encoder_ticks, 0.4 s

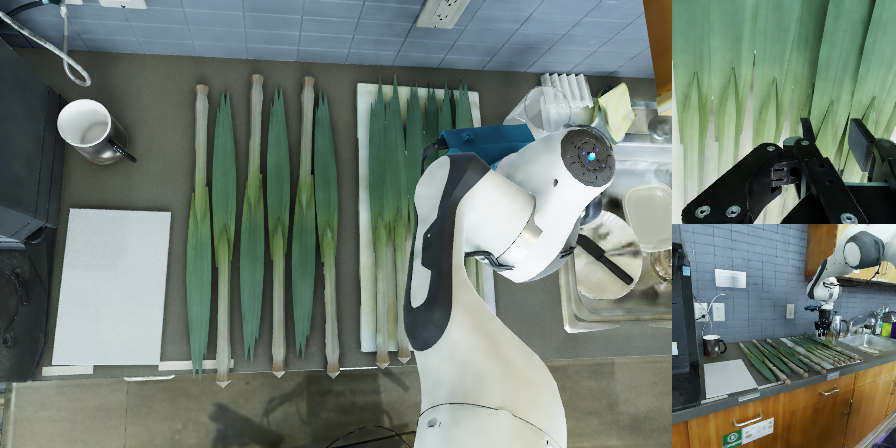R joints 30 34 -56 -106 35 122 140, 599 -209 225, 2 2 -100, -3 -100 -2, 32. Camera 489 141 998, 15 -16 -97, -16 -98 14
2386,2436,1408,845,2441,3435,3643,32

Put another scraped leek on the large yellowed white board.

2426,2393,1417,801,2392,3460,3449,32
